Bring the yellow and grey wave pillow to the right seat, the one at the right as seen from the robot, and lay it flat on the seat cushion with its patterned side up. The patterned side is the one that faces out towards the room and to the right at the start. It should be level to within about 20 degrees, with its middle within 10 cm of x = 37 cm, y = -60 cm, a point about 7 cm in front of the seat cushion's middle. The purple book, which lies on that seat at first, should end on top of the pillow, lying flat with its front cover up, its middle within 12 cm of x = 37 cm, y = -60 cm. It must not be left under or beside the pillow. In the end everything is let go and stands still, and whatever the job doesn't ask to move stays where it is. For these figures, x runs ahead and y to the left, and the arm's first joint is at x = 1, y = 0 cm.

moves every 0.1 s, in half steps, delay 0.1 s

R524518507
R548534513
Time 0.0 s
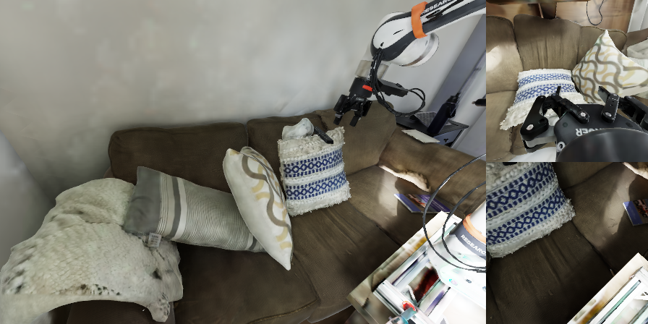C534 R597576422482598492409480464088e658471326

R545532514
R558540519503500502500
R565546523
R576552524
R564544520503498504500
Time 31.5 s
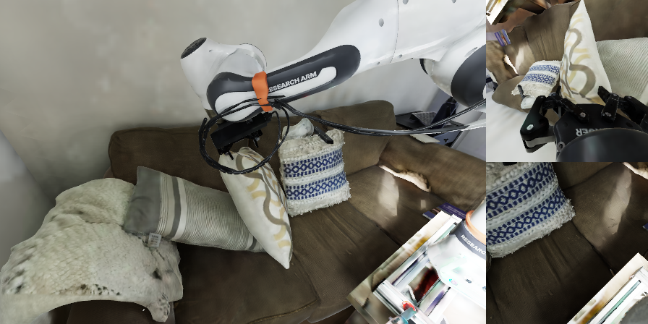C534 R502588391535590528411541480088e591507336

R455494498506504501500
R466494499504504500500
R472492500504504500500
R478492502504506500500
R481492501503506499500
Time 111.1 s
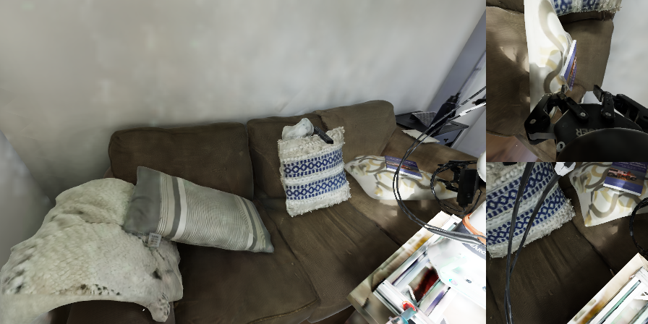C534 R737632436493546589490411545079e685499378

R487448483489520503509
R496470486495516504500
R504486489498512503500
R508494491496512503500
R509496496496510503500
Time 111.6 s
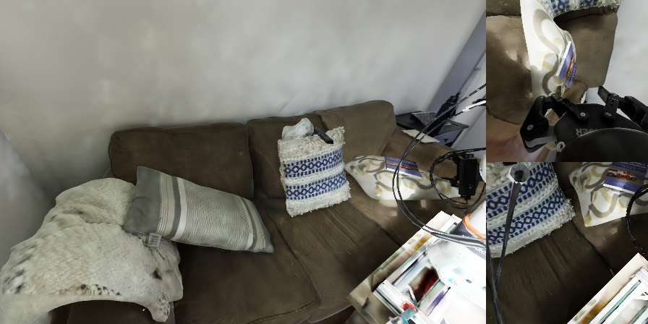C534 R734626433498549587492413549088e679489370

R506492501499508502500
R503492504
R498494503
hold
hold
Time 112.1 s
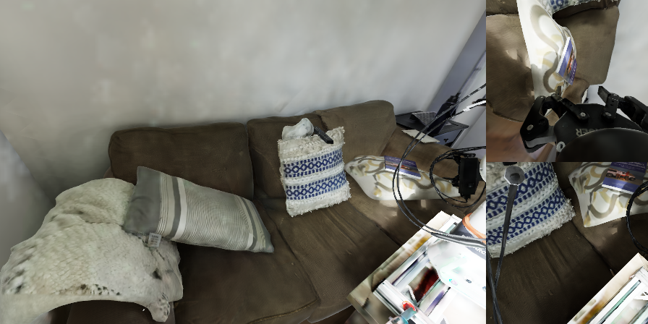C534 R735625433501550587495413550088e679488369

hold
hold
hold
hold
hold
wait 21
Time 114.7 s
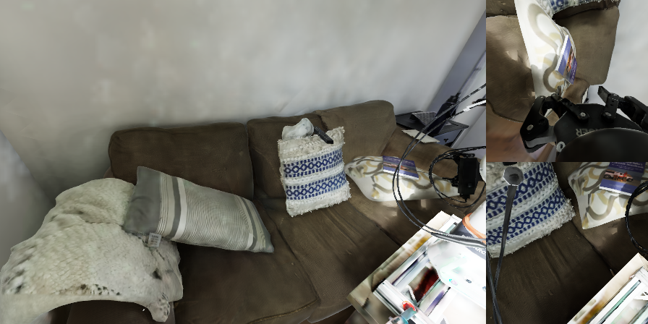C534 R735625433500550587495413550088e678488369

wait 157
R478506502490494494467
R457514503479486488467
R442520504470480483469
R436518508466478479478
R438514509464476478487
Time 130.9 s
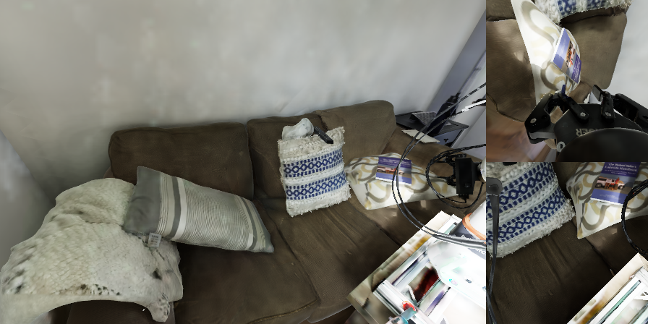C534 R730629434498557582488418556063e676487370

R445512508464476475500
R452512507464476475500
R458512509464476475500
R462512511465476476500
R464514512465478476500
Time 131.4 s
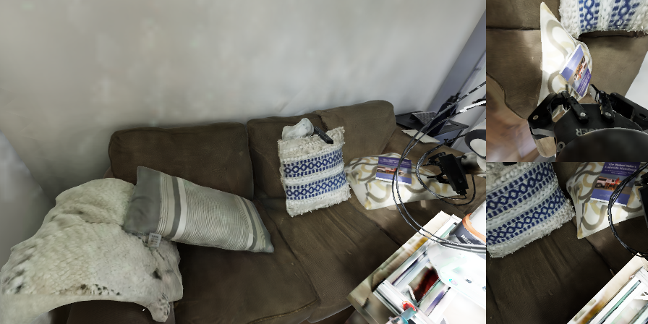C534 R718633435495575566467437570055e667485369

R468514512465478476500
R470516513464480475500
R472518514464480475500
R472522517464480475500
R475528516464480475500
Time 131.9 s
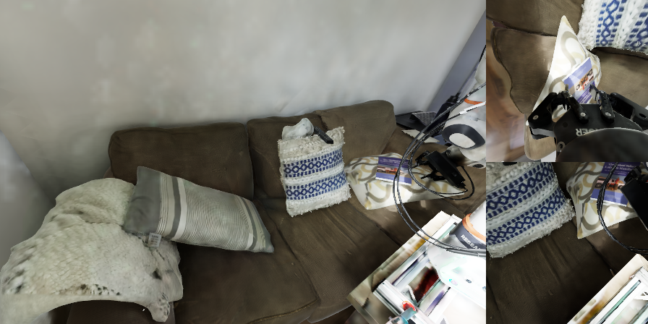C534 R710636436496587549448457574055e661486371

R478532515462482474500
R482536515462482474500
R483538518463482472500
R485538519466482471500
R485538522466482471500
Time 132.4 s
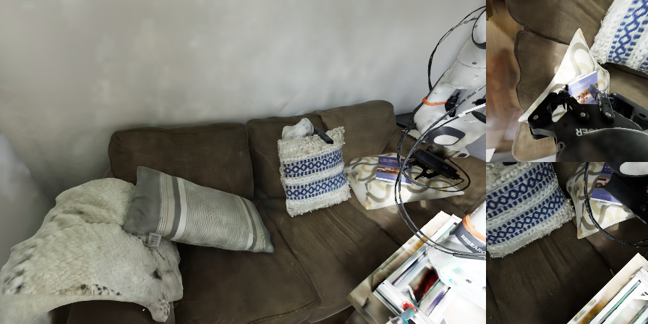C534 R704641436502596527433481572055e653490376

R485540522467482470500
R490540522467482470500
R493544524469480469500
R492548526468480471500
R496552528474482474500
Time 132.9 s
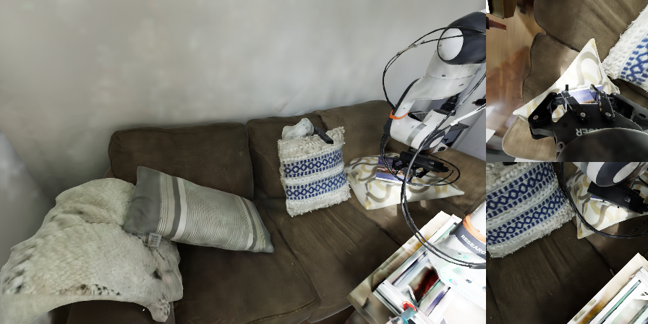C534 R699647437513599507422506563055e640498381

R500552528478486478500
R503548527483488481500
R507538525487492486500
R509530526492496489500
R507524525497498494500
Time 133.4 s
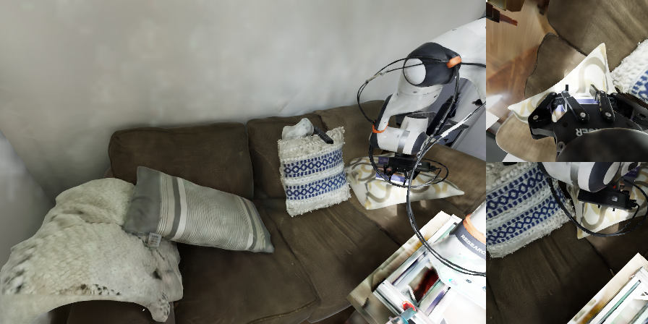C534 R698655438522597497419520555055e629508386

R504522525
R501520523
R496522523
R494522522
R494520522
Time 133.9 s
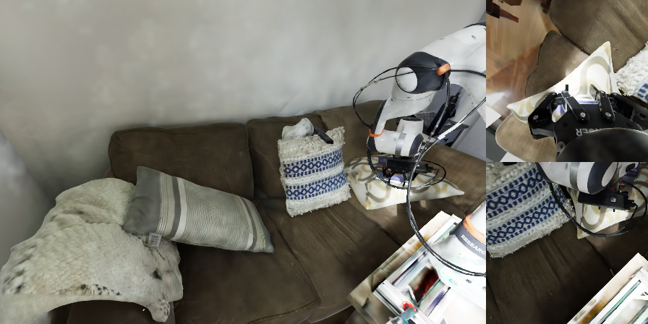C534 R699658439524597495419523554055e627512388

R494516522
R496512523
R496510523
R494510522
R494510522
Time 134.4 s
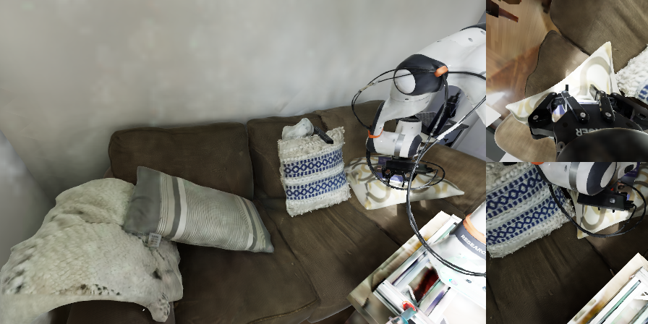C534 R699659439525597495419523554055e627513388

R496508519
R499506513
R501504507
hold
hold
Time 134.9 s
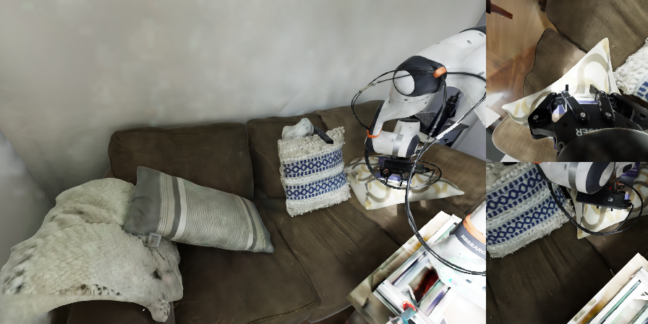C534 R698660441524597496419522555055e628514389

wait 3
R505504503
R509512508
R514518512
R518524517
R520520521
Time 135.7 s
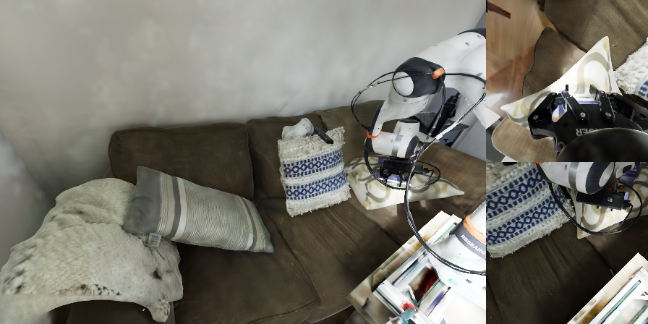C534 R699662442524597496420522555055e628516390

R521514523
R521506523
R519498522
R521492519502496505500
R523484515501496507500e534486505
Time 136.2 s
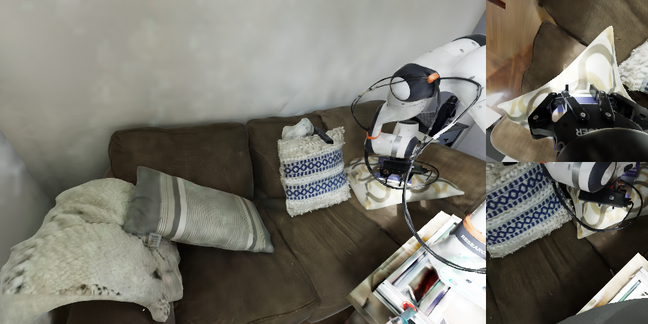C534 R703663446524597497420522556055e631518393

R525480512501494510500
R524474514503494511500
R523470515505494512500
R521466516505494512500
R516464516505494512500
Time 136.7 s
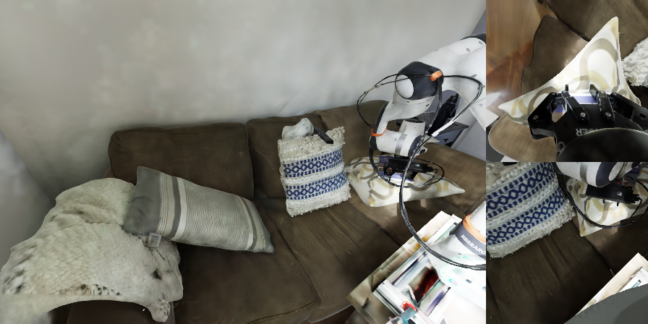C534 R708661448522598499419519556055e636517394

R513464517506494515500
R512466516506492515500
R512466516506492515500
R514466515507494513500
R515468513508494514500
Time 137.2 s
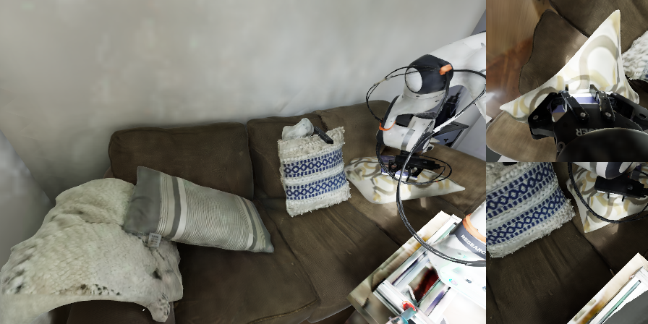C534 R712658450518598502417514555055e641514394

R516472512509496512500
R517476510509496512500
R511478509508496511500
R510480510508496509500
R509480512508494509500
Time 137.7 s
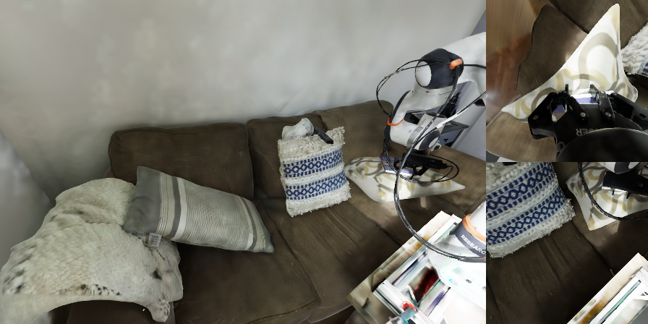C534 R717655451513599505417508555055e648511393

R508480511508494509500
R509480512508496509500
R512478511509496508500
R512478511509496508500
R508480511506496506500
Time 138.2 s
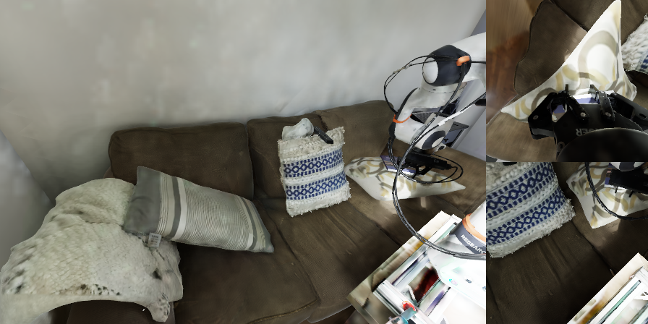C534 R719654452510599509417503555055e652510393

R501482510504494505500
R495486509503494504500
R492488507503494504500
R493488505503496504500
R493488505503496504500
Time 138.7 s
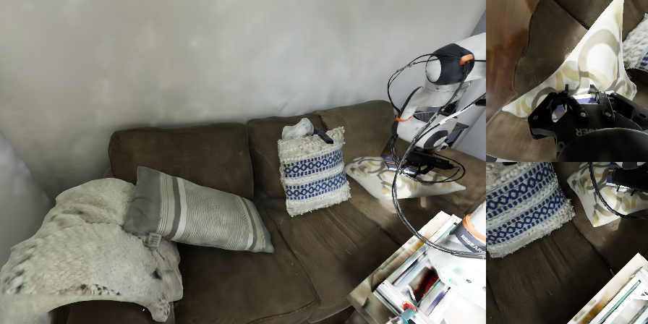C534 R721653453509599510416502555055e654509393

R494488503503496504500
R495490502
R496494500
R497498496
R498500495
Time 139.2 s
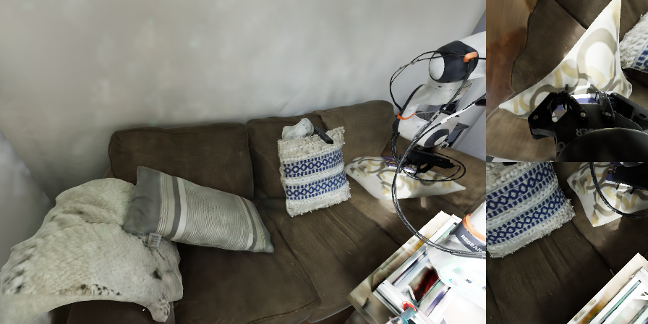C534 R720652454507599512415500553055e655508392

R498502495
R498502495
R498502495
R498502495
R500502496
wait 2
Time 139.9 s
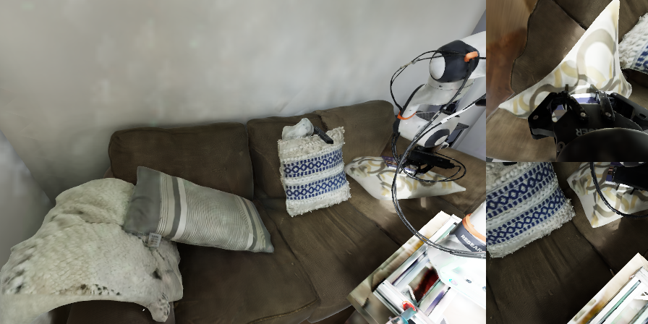C534 R720652453507599512415499553055e655507392

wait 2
R506498506
R510498510501500498500
R517498514504500497500
R521498519
R527498525505500496500
R533498528505500496500
R533500530506500494500
R532502529506500494500
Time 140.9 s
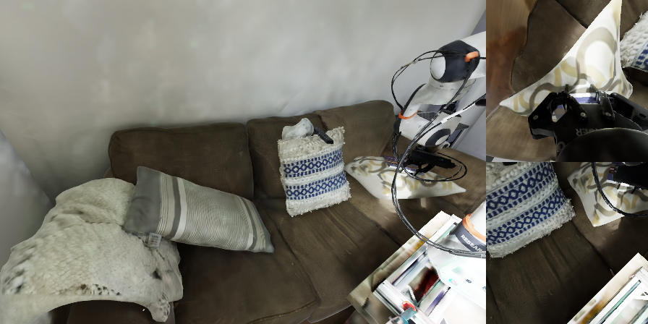C534 R722651454507599513415499553055e656507392

R529506526505500496500
R529508526503500495500
R529510526503500495500
R526512526504500493500
R523514524503498495500
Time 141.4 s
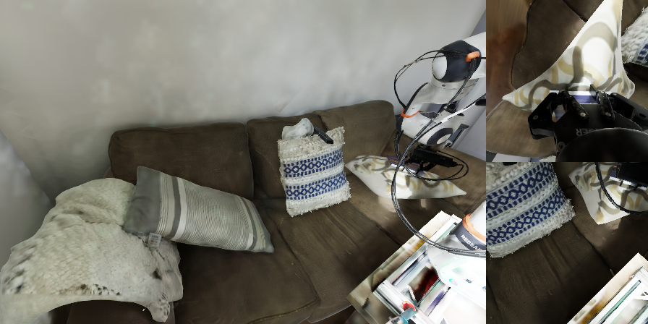C534 R724650456507599515416498554055e657508392

R520516521501498494500
R519516520501498494500
R517516519501500494500
R517516519501500494500
R516514516
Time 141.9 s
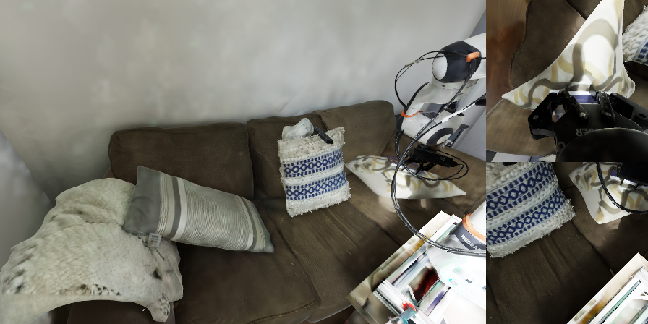C534 R725650458508598516416498553055e658508392

R513512510
R509506505
R503502502
hold
hold
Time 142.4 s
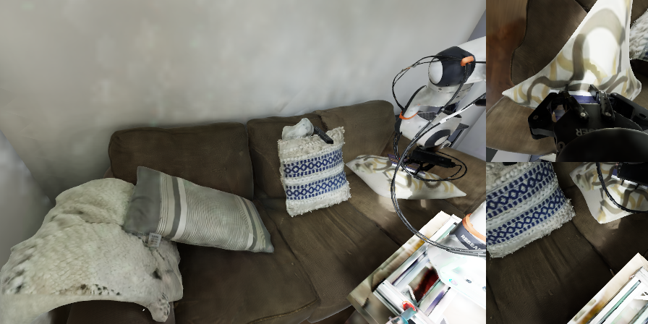C534 R727652459510598516415500553055e658511394

hold
hold
R496498500
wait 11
R494494490
R489490482
R484486475
R479484468
R474470456500498500533
R468460447500498500533
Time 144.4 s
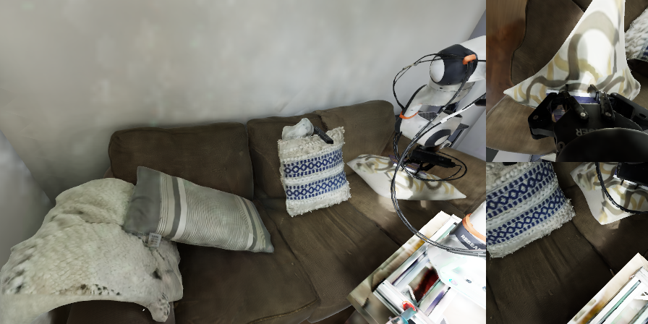C534 R726651458510598516416499554055e657509393

R461444439498498499531
R458432433498496499522
R447418422498496499514
R437412412498496499506
R426408403
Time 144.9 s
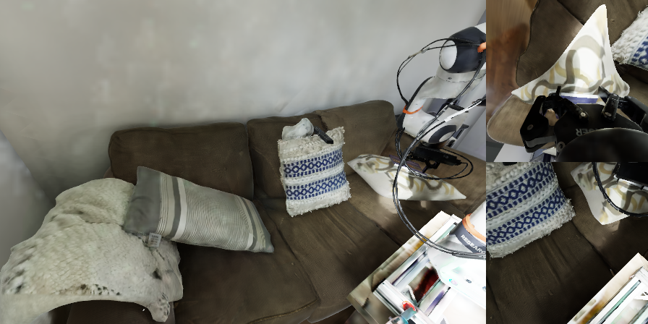C534 R720642451510598517416500554087e654500385

R417408398
R433434419
R454460439
R475482458
R495492472
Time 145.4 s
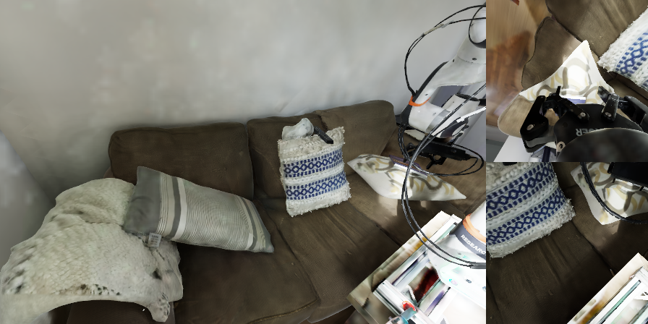C534 R709630440510598517416499554087e649486371

R503496479
R503496483
R500496488
R497496494
R497496498
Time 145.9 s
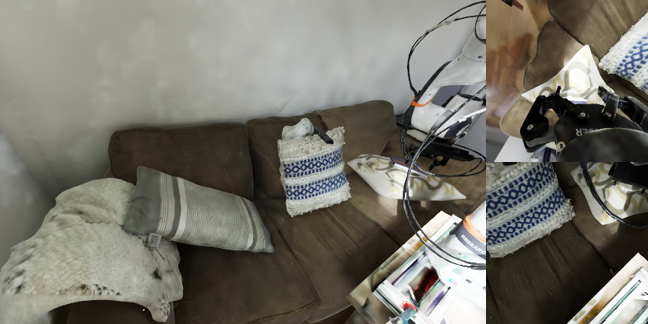C534 R709630437510598516415500553087e650485369

hold
hold
hold
hold
hold
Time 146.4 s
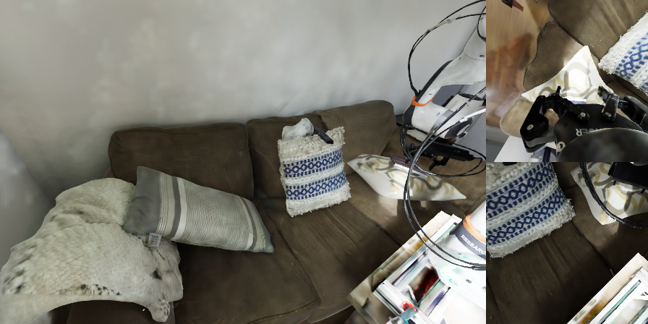C534 R709629437510598516415500553087e650484368

hold
hold
hold
hold
hold
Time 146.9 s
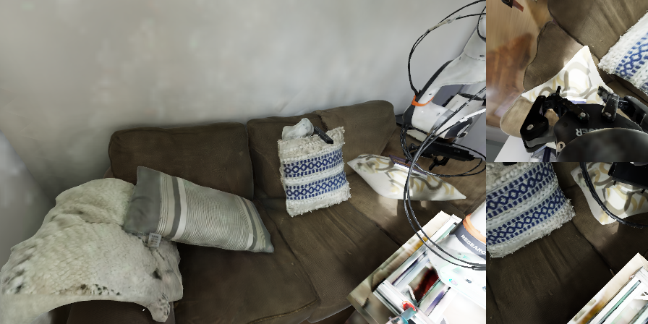C534 R709629437510598516415500553087e650484368

hold
hold
hold
hold
hold
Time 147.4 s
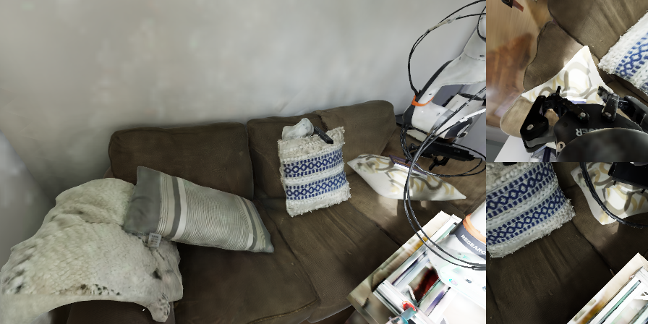C534 R709629437510598516415500553087e650484368

hold
hold
hold
hold
hold
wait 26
done
